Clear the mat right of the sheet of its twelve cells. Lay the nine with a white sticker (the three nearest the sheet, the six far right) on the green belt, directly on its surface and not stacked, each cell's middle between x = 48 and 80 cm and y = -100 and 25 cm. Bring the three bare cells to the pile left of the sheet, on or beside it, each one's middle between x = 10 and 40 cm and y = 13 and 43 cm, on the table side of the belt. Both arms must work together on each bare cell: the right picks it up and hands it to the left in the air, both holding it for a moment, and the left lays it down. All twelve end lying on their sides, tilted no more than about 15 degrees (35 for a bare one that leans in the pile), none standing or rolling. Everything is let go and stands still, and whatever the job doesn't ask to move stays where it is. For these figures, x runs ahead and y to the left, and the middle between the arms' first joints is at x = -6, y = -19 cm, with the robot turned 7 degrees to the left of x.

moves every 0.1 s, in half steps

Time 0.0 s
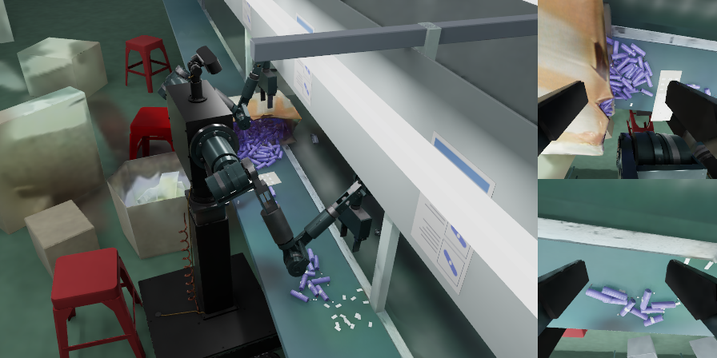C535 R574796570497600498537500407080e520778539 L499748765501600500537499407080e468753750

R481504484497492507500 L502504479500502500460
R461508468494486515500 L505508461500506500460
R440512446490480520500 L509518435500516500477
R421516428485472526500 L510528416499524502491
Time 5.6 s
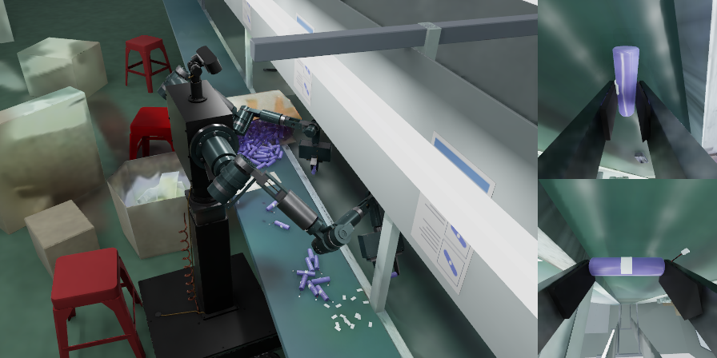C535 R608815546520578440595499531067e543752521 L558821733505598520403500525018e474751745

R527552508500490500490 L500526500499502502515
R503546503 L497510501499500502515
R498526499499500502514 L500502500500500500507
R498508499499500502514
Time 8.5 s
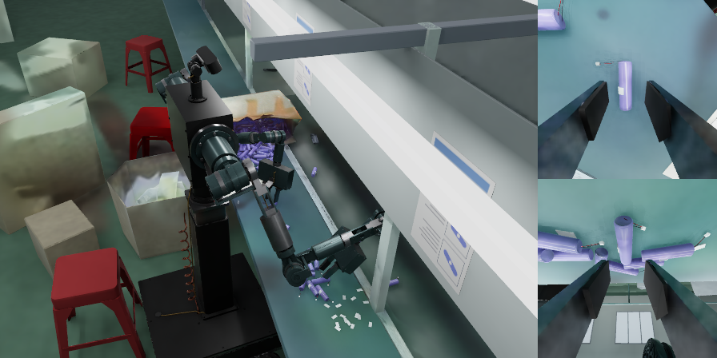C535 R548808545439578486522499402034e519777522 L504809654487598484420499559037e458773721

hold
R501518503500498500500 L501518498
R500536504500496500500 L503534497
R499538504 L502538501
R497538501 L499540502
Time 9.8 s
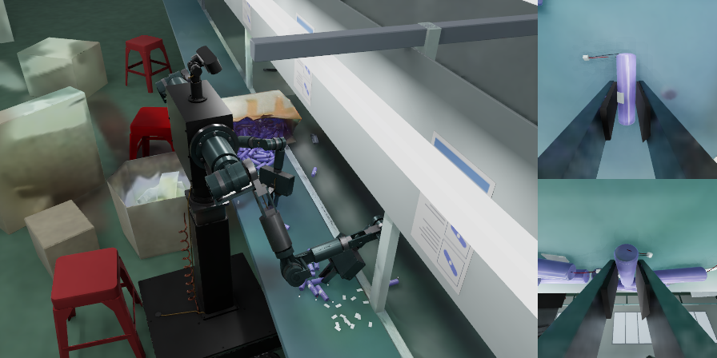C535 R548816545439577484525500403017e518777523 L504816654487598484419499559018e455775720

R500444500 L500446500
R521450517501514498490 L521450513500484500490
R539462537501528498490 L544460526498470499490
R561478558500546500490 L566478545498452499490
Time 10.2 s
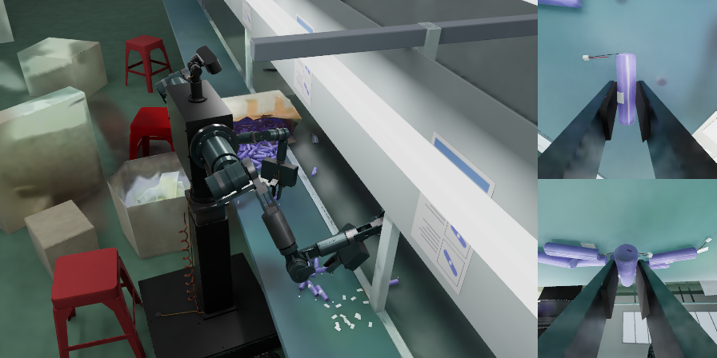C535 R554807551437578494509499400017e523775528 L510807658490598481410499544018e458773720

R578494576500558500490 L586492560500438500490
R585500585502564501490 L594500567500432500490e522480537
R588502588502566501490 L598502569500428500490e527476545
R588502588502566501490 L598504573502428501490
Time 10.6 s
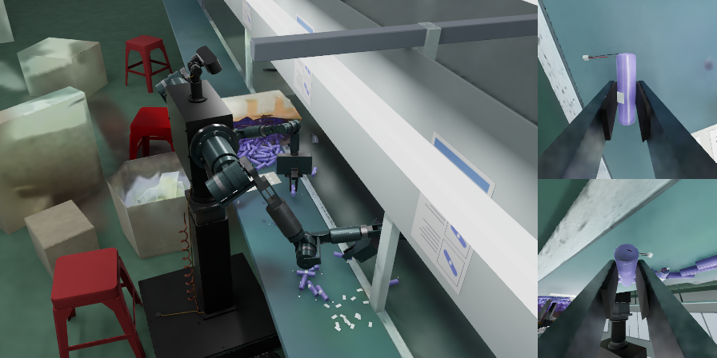C535 R573808568443578524460499408017e532769544 L531808672501598480400499492018e462769725

R588504586502566501490 L595506574502430501490
R587520584503564499490 L597504570500430500490e529468529
R584536581502562501490 L598502569500428500490e537458536
R563548564504548501490 L597518577503430499490
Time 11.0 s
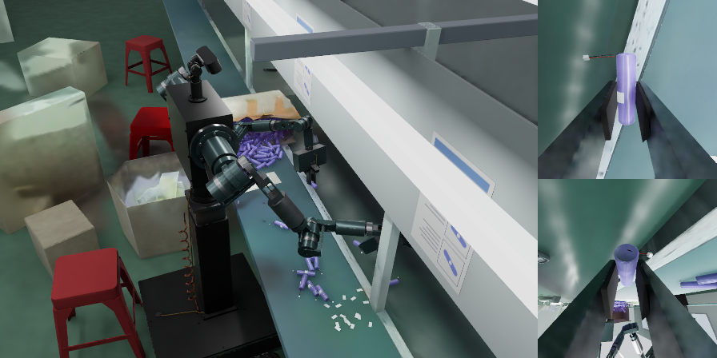C535 R592814585461578548422500437017e536765555 L552809687512598484419500441018e468763729

R546554548502534501490 L593534569500434500490
R520552525500516500490 L570548551500450500490
R502544507 L546560537502464501490e521472517
R498526499501500503515 L523552518500482500490e513478527
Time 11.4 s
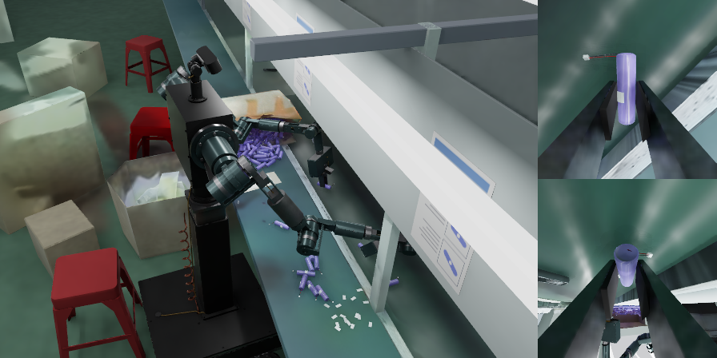C535 R596824591466578553416500446021e536764557 L566820696517598488444499417018e472757730

R498508499501500503515 L503542508
R498502499500500500507 L501526503500500500515
L499508502499500502515
L500502500500500500507e507490516
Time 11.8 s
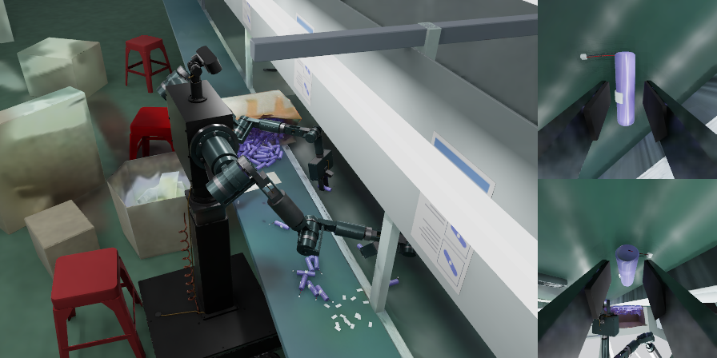C535 R596824591466578553416500446032e536764557 L566825697516598489445500417033e472757731

Le504492517
hold
hold
hold
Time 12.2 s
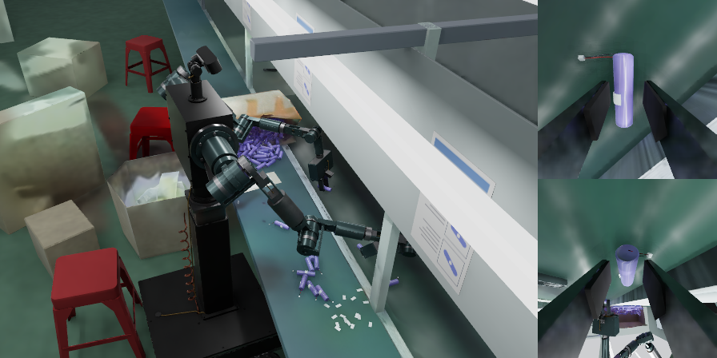C535 R596824591466578553416500446032e536764557 L566825698517598489445500416033e473756733

hold
hold
R500466500 L500474500
R501430498 L498448499
R488434491499484497500 L502434501500500500507
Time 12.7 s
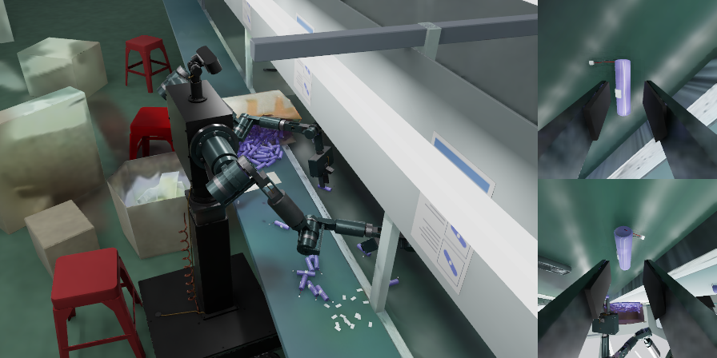C535 R595816589464578552417500444032e536764557 L566818697517598489445500417035e474754734

R472448485497468497500 L502430501500500500507e518468526
R453466471496448494540 L502438501e517466528
R438482461494430493540 L505448504
R433492457494424493526 L504466501
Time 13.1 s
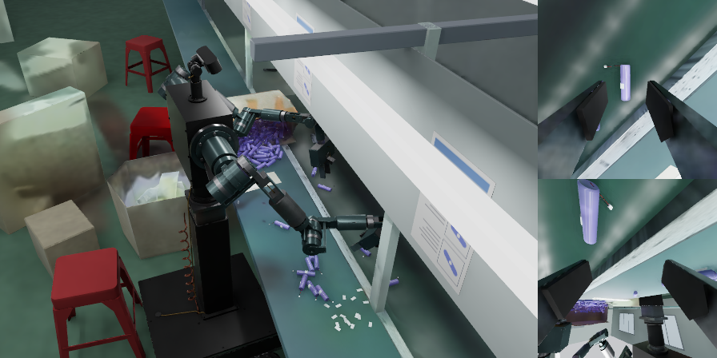C535 R583809584449580531449501414075e536764554 L567806697517598489445500417039e476749738

R430496455495422491508 L502480501
R430496455497422490500 L500490500e505486515
R430498455497422490500 Le504486517
R428498452497420490500
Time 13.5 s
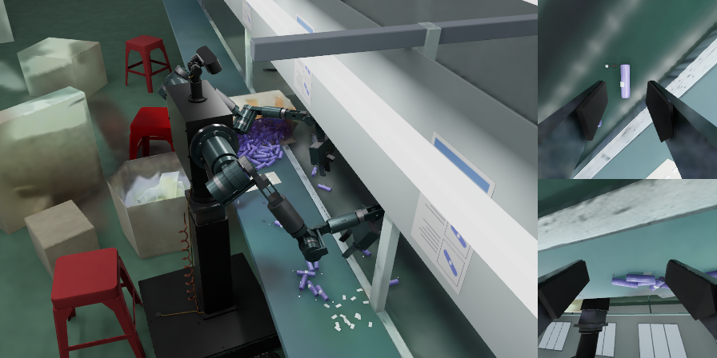C535 R568807574447585496508501400079e531769545 L566804698516598489445500417039e477747740

R430498453499420491500
R427500452501420492500
R426498454503420493500
R430498453505420493500
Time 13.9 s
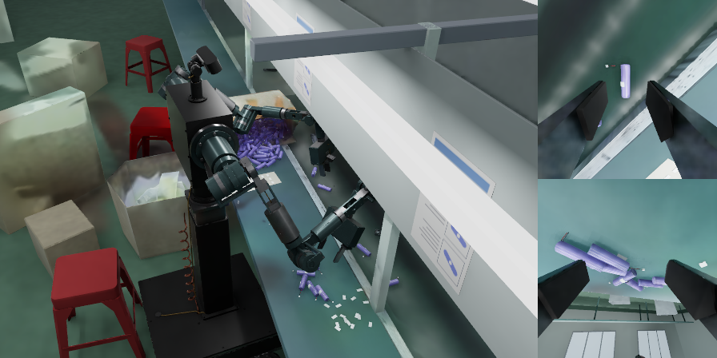C535 R552806564463588470564501424079e523774531 L566804698516598489445500417039e477747740

R431496456506420491500
R433502457505424493500
R435510457506426496500
R449512467505442498500 Le503492510
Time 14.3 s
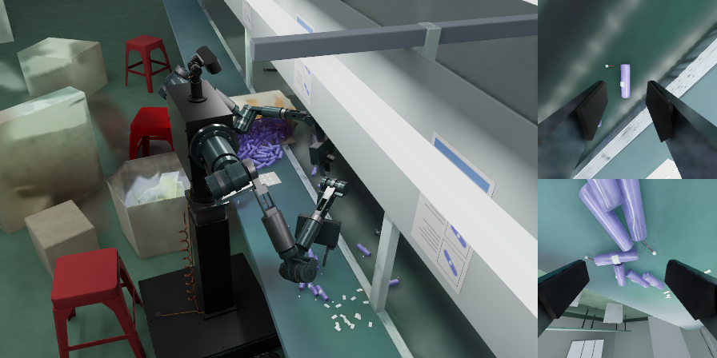C535 R540807557486591461594500466079e517774515 L566804698516598489445500417039e477747740

R461516474503460499500 Le503492510
R480510486501480498500
R502498479494494498500
hold
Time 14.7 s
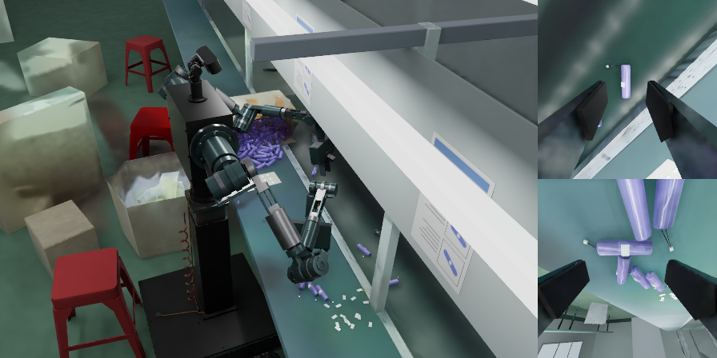C535 R534809552494591459599499484079e523764502 L566804698517598489445500417039e478746741

hold
hold
hold
hold
R497518501
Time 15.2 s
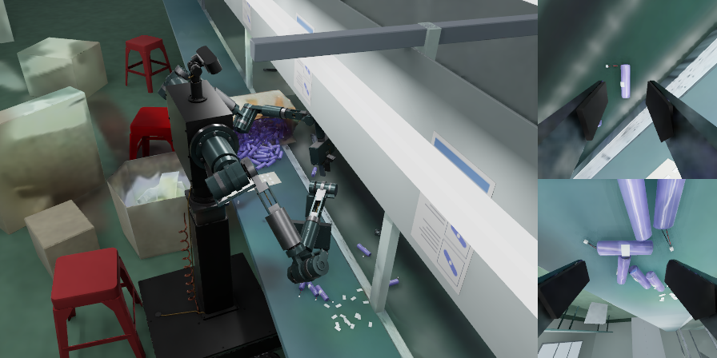C535 R535810553494591459599499484079e523764501 L566804698516598489445500417039e478746741

R497534503500498500500
R496538500
R496538499
R498524499499500502460e506488491
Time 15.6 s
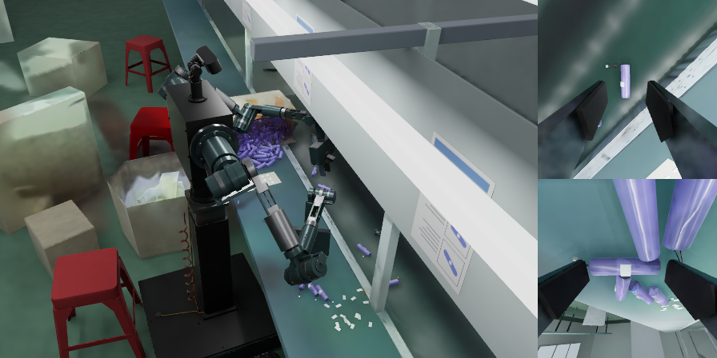C535 R534817553494591459599499484073e521765501 L566804698516598489445500417039e478746741

R498508499500500500460e514484492
R502500501501500498460
R500500500500500500460
R500502500500500500460
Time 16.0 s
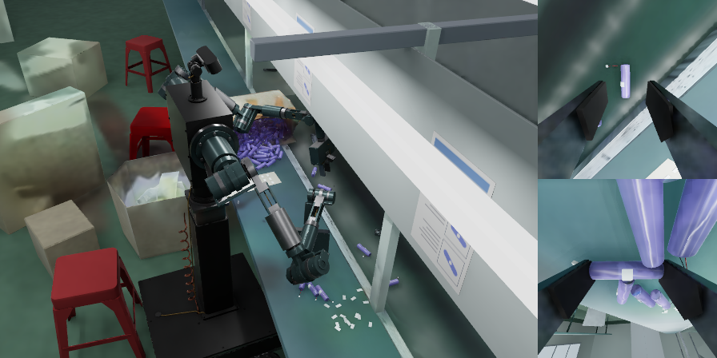C535 R534818554494591460599499485067e522763500 L566804698516598489445500417039e478746741

hold
R500472500
R500442500
R527446508
R549460513500498500490
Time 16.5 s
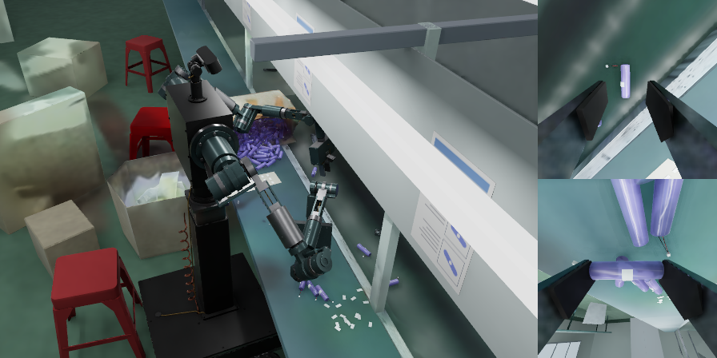C535 R537809554494591459599500485067e526761502 L566804698516598489445500417039e478746741

R576478519e544472524
R599492526501496498490e548470530
R608498525
R609502530500498500490
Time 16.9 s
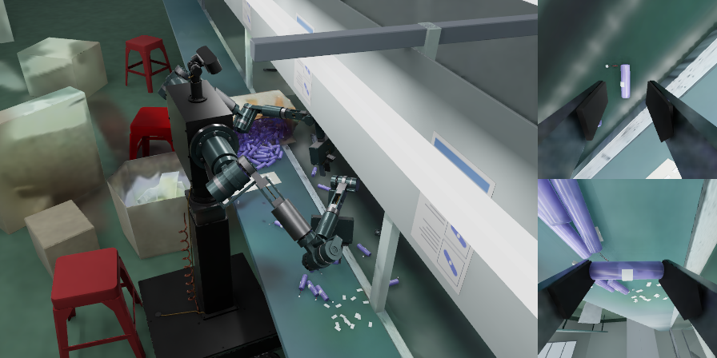C535 R558807559495591459599500488067e535756509 L566804698516598489445500417039e478746741

R609504530500496500490
R612504531
R610504531502496501490
R609504528
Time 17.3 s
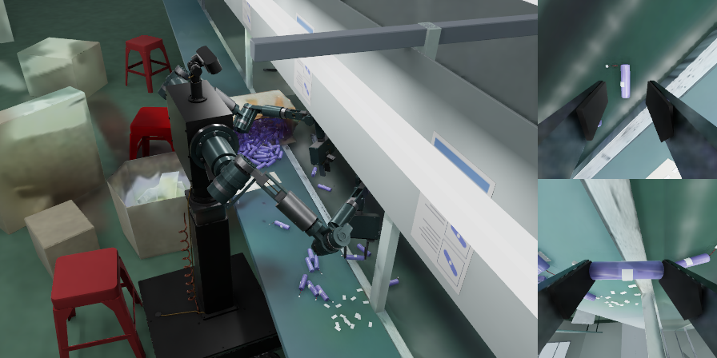C535 R583809565496591459600500491067e543751521 L566804698516598489445500417039e478746741

R605520528500498500490
R601536527500496500490
R577548522
R554558517
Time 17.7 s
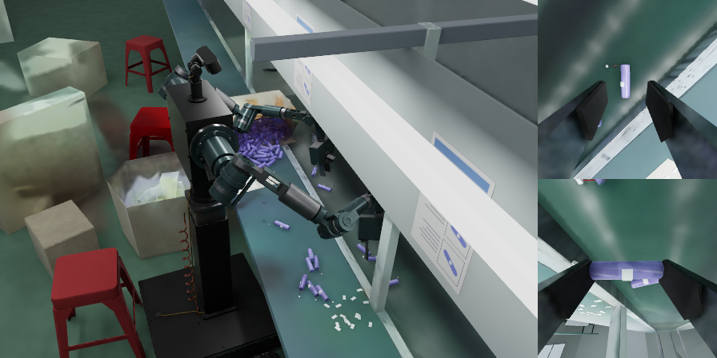C535 R602817569498591459600499493066e548748534 L566804698516598489445500417039e478746741

R528552511
R505544504
R497526501500500500514
R497508501500500500514
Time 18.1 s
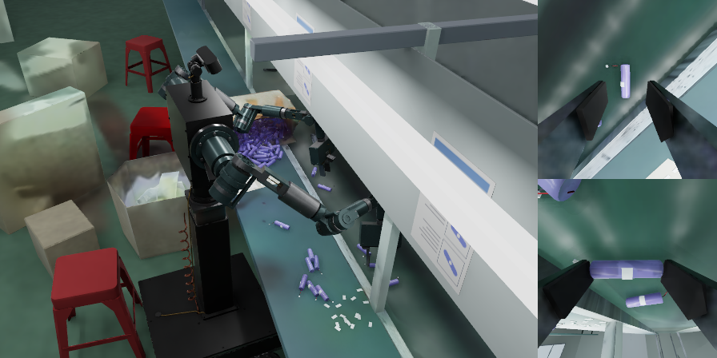C535 R604825570497591459600500493076e547749539 L566804698516598489445500417039e478746741

R500502500500500500509
hold
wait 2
R500464500
R500430500
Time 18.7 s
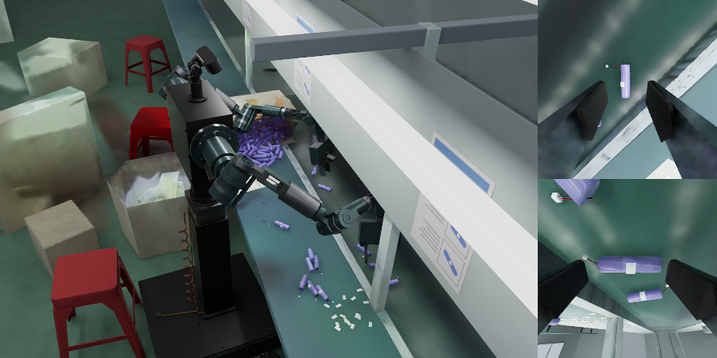C535 R603820571497591459600500494081e548749538 L566804698516598489445500417039e478746741

R478432506496496499500
R454444508494494500500
R423462515492492499460
R396476517487490499460
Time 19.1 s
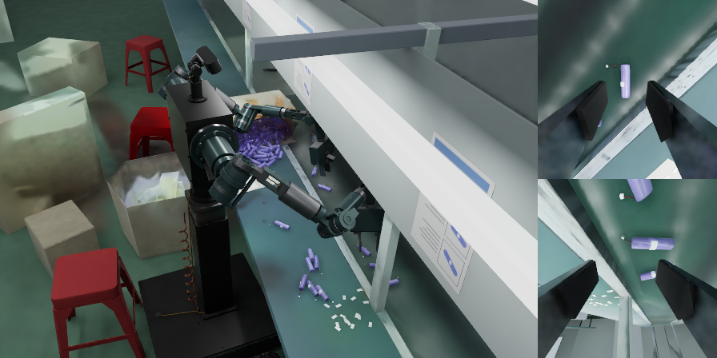C535 R591809574500589454600499498052e547749535 L566804698516598489445500417039e478746741

R384486521487486499476
R382490522487486499490
R380492521487486499500
R379494523487486499500e466544525
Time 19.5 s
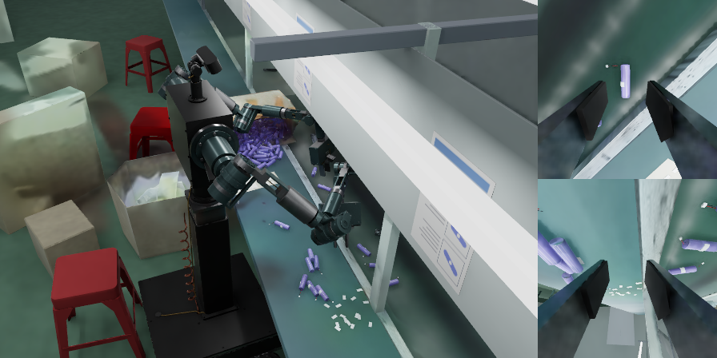C535 R565806577505583445600499507036e542756535 L566804698516598489445500417039e478746741

R382498522487488499500e463548533
R385504524487488499500
R411510519491490501500
R432514514494492500500
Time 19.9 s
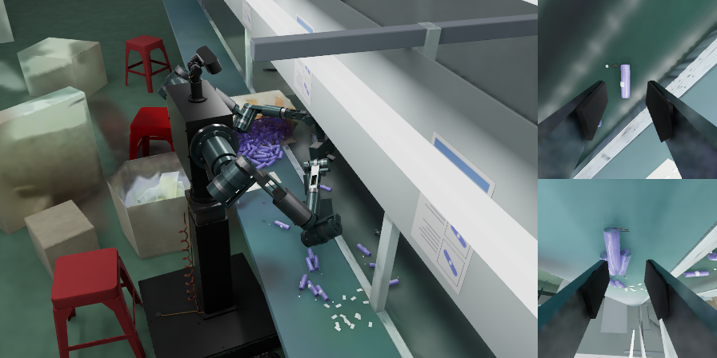C535 R544807581509579439599500515036e536763542 L566804698516598489445500417039e478746741

R465508506
R491504501
hold
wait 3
R500516500500508500500
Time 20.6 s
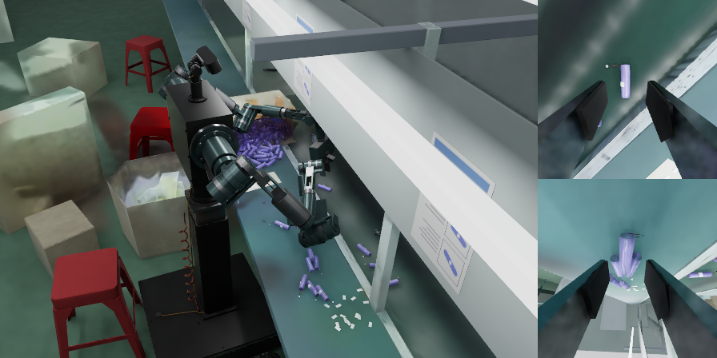C535 R540809582510578438599500515036e534765543 L566804698516598489445500417039e478746741

R500534500500514500500
R498540499500508500500
R498540499
R499524497500500500464
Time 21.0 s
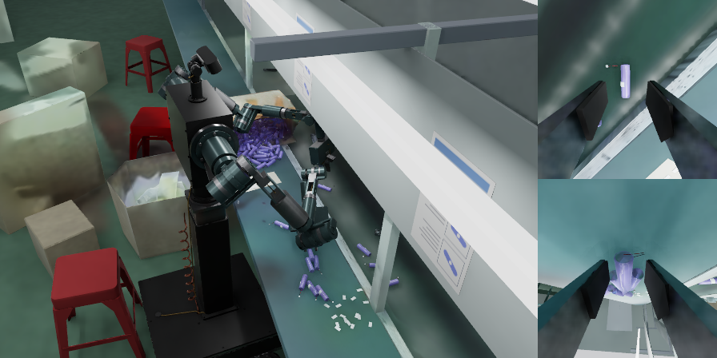C535 R541816581507578437599499510036e532767542 L566804698516598489445500417039e478746741

R499508497499500502464
R500502500500500500483
R499500502500500500483
R500500500500500500483
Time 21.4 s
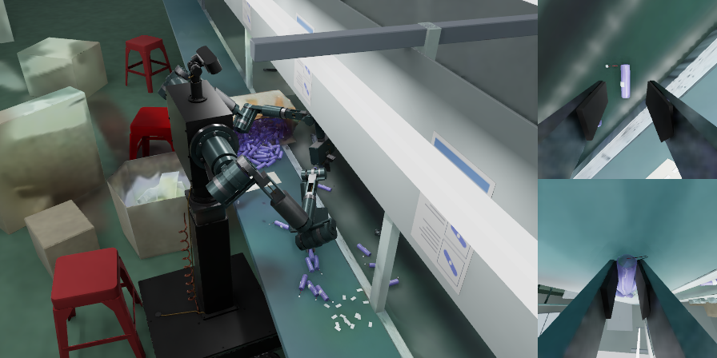C535 R540817581507577437600499510018e531767543 L566804698516598489445500417039e478746741

hold
R500474500
R500446500
R501450520502518501490
R501460537504536500490
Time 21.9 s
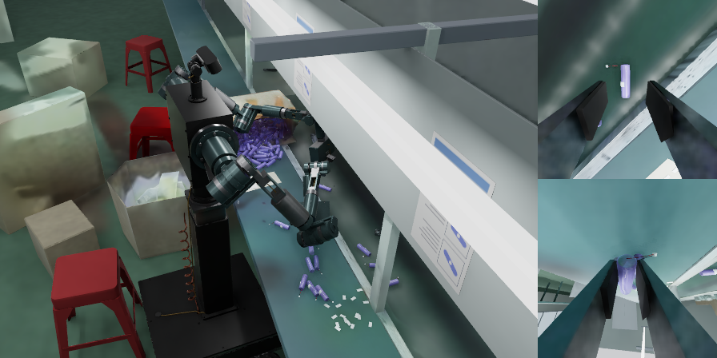C535 R540808583501578437600500501018e532766546 L566804698516598489445500417039e478746741

R501472563507558498490
R502486578509576499490
R500494586509584499490 L487498484499500497500
R499496590508586497490 L473494466497500497500
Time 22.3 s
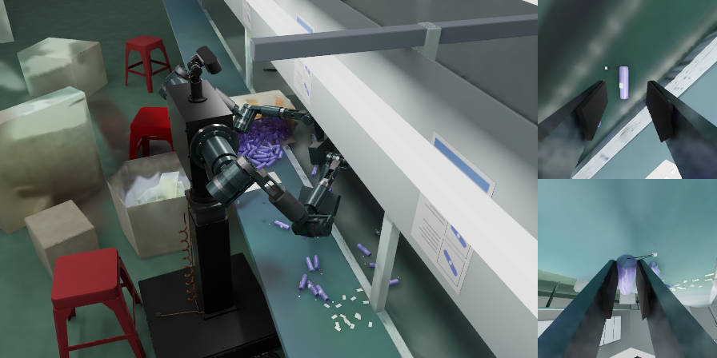C535 R541805600470582451584498446018e529767561 L565802695518598488445500416039e476748742

R498496592508588497490 L454490443496502494500
R499496590508586497490 L442486430495502491500
R503496591507586494490 L434488422493502491500
R503496591505586493490 L432486415493504491500e464558471
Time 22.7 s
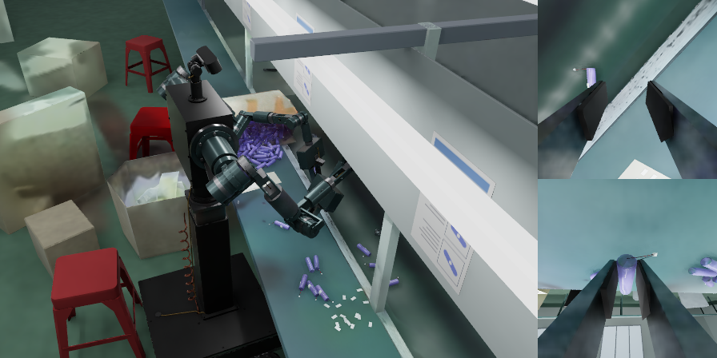C535 R542804619452586483531499405018e521768573 L553799680524596484444501417039e471757741

R501496591503586493490 L430486415492504493500e462558459
R502496589502586494490 L430488415492502493500
R502496589500582494490 L432486415493502491500
R501496584498580493490 L435486419493502491500
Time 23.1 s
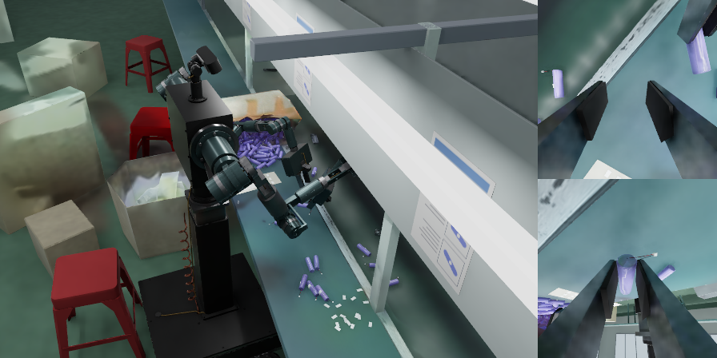C535 R543804636455589511474499403018e511770582 L540797665530593480443500418039e465766735

R500496565500562496490 L449490439496502494500e469536453
R498498549501544498490e478510500 L462492455497502497500e471532454
R499498523500522500490e499508487 L479500472
L495500491
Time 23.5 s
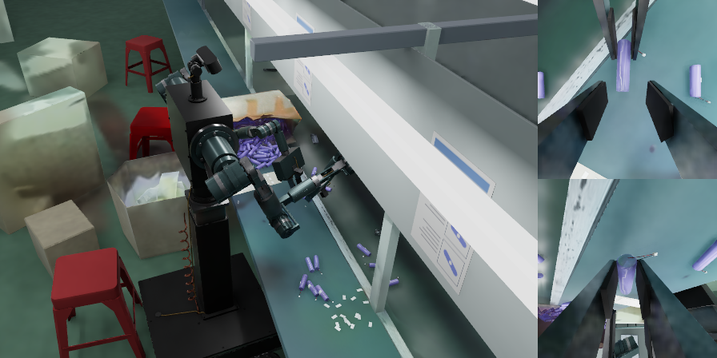C535 R543803648464590526442500419018e505772585 L532795654532592477442500418039e460771727

hold
hold
L507512503500504500500
L514524503500508500500
L515532500
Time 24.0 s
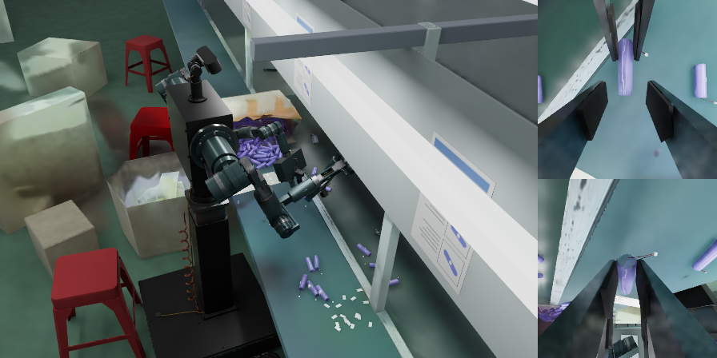C535 R543803648464590526442500419018e505772585 L533798654532592476440500420039e459772727

L514536492e482516480
L507524494500500500461e482516476
L500510496497500501461
L501504498500502500482
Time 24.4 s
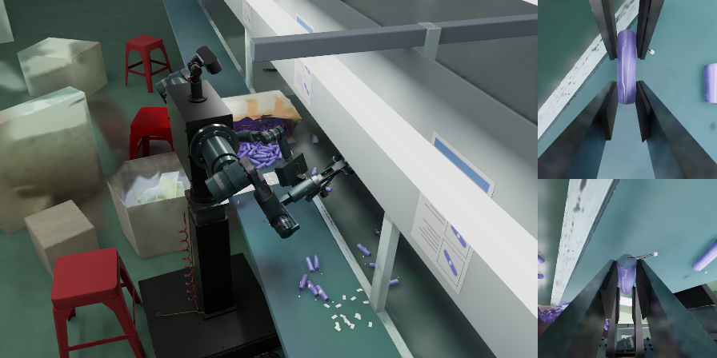C535 R543803648464590526441500419018e505772585 L535803654531592476440500420018e457773725

L502502501500500500483
L500500500500500500483
L500500500500500500483
R500500500501498498515
R500500500501500498515
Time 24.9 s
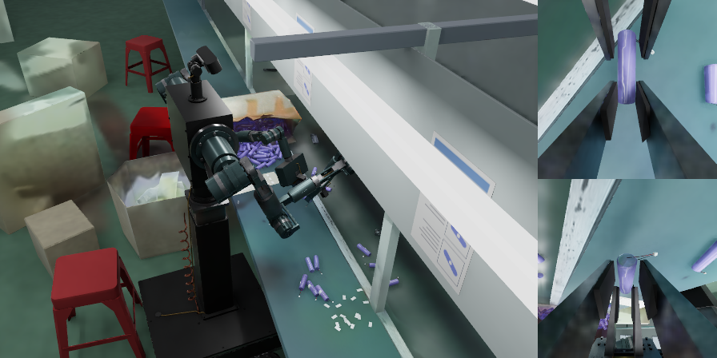C535 R543803648464590526442501418029e505772585 L535803654531592476440499420018e457774725

R507480494500502500507
R515462489e543492478
R499464476500500500500e534506464 L490500526500482500490e476518490
R478472457501498503500 L482500551502464501490e461530491
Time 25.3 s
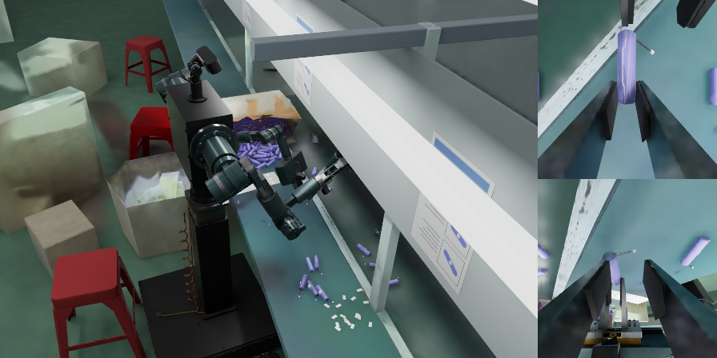C535 R542796644463589526443500418033e508773580 L535802658534592479447500415018e454776724

R440498444504498506505 L469506578499444502490
R416518435506500507505 L463504604499428502490
R405538435505500509500e425558429 L457506614499420504490
R399554434505498509500e416556418 L455506620499416502490
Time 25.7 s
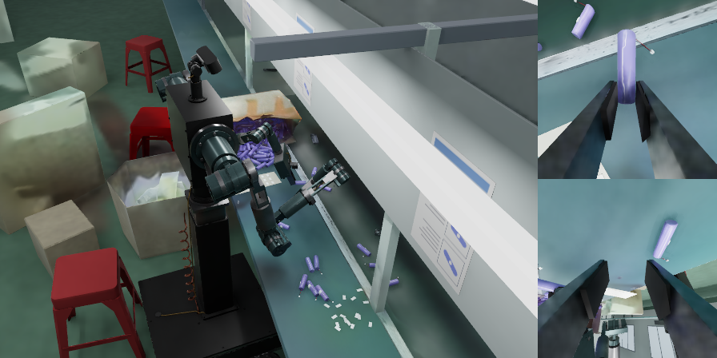C535 R527799632458586530444501417037e498781571 L528802677539592497493500400018e444782724

R417552444502498507500 L454506622499416502490
R438544461502500507500 L454508617499418504490
R469524481 L456506618499416502490
R490508494 L457504621497414501490
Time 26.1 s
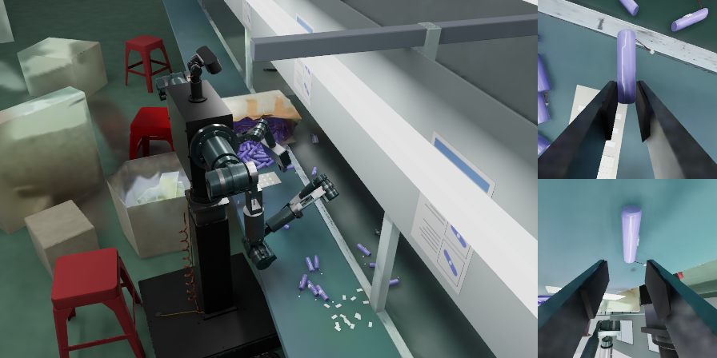C535 R514808624454583530444499417037e485788561 L517803708530592524562501422018e434786722

Re512502481 L457516614497420501490
Re514502480 L458526612499422502490
R501502496 L466538587499440502490e485504522
L476546561497458501490e484504535
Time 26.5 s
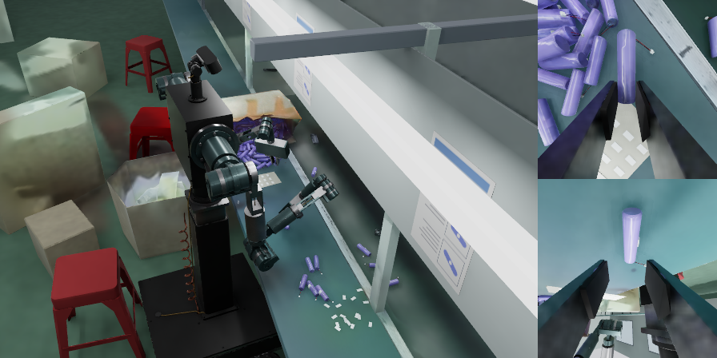C535 R514808624454584530444500417037e487788559 L510808727515593534591500459018e431787721

L489544534500478500490
L496540509
L496524499499500502514
Re512500485 L498508499499500502511e501498524
